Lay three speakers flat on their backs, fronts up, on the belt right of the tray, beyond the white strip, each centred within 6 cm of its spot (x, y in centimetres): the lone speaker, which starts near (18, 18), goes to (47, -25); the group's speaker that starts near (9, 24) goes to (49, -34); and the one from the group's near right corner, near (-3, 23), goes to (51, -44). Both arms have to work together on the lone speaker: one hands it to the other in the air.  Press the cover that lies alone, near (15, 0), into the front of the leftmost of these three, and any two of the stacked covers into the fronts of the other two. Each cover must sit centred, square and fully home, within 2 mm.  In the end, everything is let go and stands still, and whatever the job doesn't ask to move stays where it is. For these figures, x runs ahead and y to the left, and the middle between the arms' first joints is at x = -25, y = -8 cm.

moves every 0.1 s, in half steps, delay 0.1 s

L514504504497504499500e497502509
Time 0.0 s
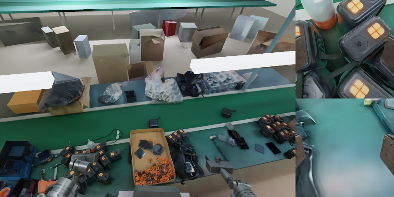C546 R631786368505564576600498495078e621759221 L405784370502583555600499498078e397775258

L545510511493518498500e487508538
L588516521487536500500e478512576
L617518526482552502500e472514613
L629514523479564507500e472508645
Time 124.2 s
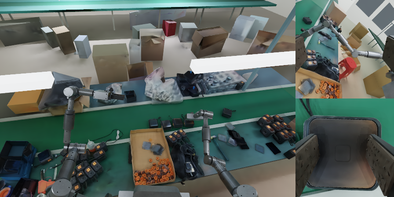C546 R612805469499591542600501500048e607747347 L468678417599515498508436423078e384732357

R487480510
R492478507
R499474503
R500452494
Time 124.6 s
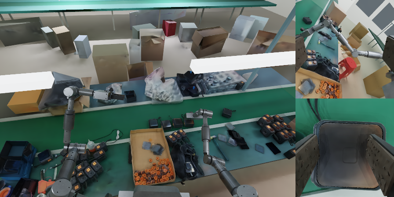C546 R610802470498591542600502501048e607746347 L468678417599515498508436423078e384732357

R501426489
R499410490502500499531
R498410486500500500531
R499432490500500500513e511492507
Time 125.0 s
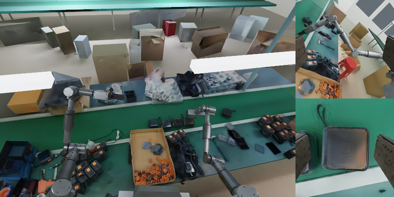C546 R610785467498591542600502500078e606745348 L468678417599515498508436423078e384732357

R498456494e514496506
R501480496
R501496497
hold
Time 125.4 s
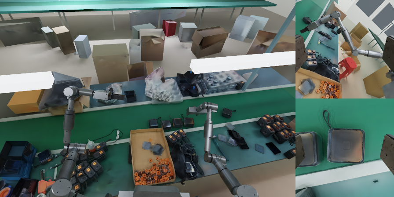C546 R610779466498590543600502501078e607744349 L468678417599515498508436423078e384732357

hold
hold
hold
hold
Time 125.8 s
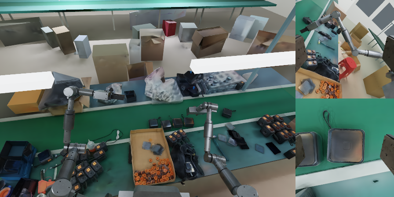C546 R611779466498590543600502501078e607744349 L468678417599515498508436423078e384732357

hold
hold
hold
hold
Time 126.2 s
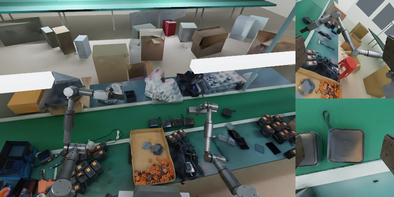C546 R611779466498590543600502501078e607744349 L468678417599515498508436423078e384732357

hold
hold
hold
hold
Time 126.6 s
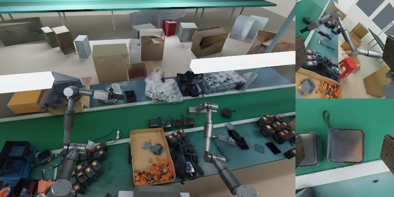C546 R611779466498590543600502501078e607744349 L468678417599515498508436423078e384732357

done
